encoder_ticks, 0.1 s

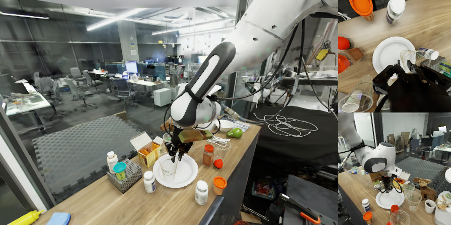R joints -16 33 14 -120 9 156 7, 596 14 94, 7 20 -98, 34 92 21, 24. Camera 267 383 541, 64 -66 -40, -73 -68 -5
1871,2419,2208,679,2152,3821,2130,24

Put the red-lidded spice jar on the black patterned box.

1844,2366,2223,669,2163,3774,2109,24
